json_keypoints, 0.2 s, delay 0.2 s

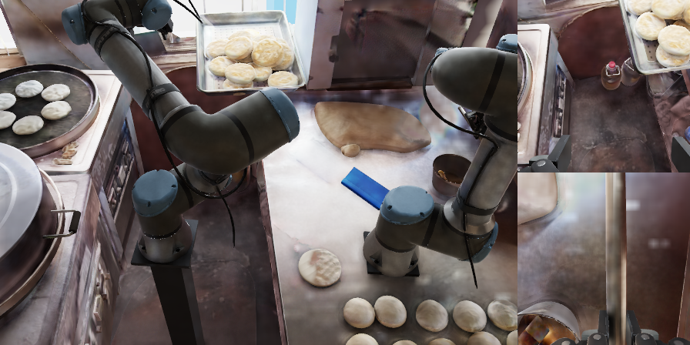R 370 -609 141, 1 -5 -100, 19 -98 5, 17. L 380 381 427, 49 1 -87, 1 -100 -1, 87. Camera -788 1 1102, 70 5 -71, 7 -100 0
{"right": {"points": [368.8, -603.6, 260.6, 366.2, -591.2, 139.9, 373.2, -627.8, 141.7]}, "left": {"points": [320.4, 379.8, 531.5, 380.1, 327.8, 426.6, 379.0, 435.0, 427.6]}}

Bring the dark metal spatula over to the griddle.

{"right": {"points": [388.8, -497.7, 312.4, 385.7, -495.1, 192.1, 399.7, -509.5, 193.1]}}
